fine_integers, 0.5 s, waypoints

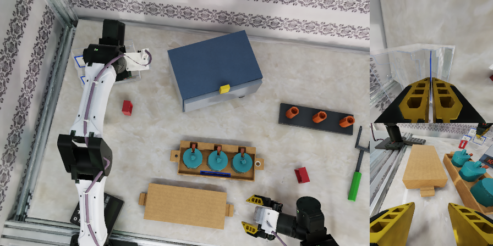R 164 -107 44, 15 86 -49, 99 -12 8, 58. L 567 341 71, 32 11 -94, -89 -29 -34, 1. Camera 188 83 946, 24 3 -97, 13 -99 0
16444,-10695,4438,-16784,-15540,-10574,5763,56707,34067,7059,-23009,16667,-2862,84

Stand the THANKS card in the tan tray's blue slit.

16162,-12548,5109,-16632,-15570,-10620,5698,55390,33476,12642,-22517,16435,-3689,0
